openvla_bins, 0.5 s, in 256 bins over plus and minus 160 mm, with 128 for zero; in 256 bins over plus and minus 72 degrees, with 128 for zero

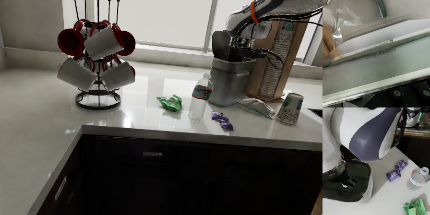R 340 -130 1059, -13 89 43, -92 6 -39, 29. Camera 385, 11 -90 -41

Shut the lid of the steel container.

128 129 128 128 128 128 115
